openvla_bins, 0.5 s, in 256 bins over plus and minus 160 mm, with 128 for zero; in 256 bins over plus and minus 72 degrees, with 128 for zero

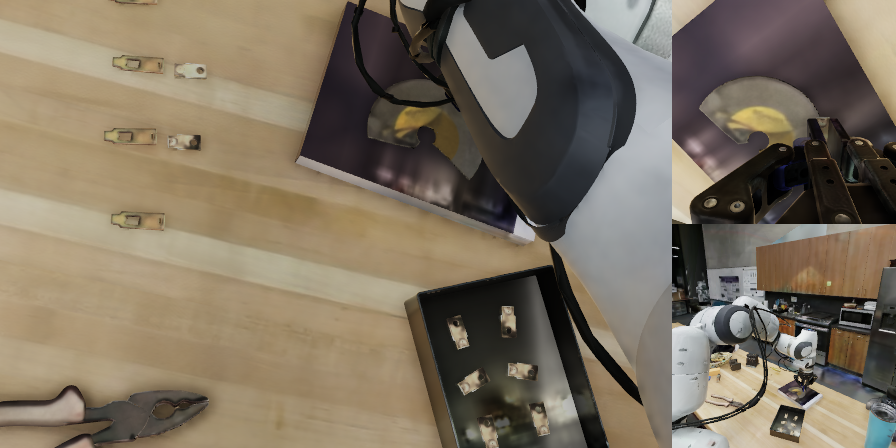R 107 -110 779, -29 27 92, 75 -54 39, 11. Camera 695, 26 -28 -92

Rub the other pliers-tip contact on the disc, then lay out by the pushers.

126 126 114 133 122 110 0
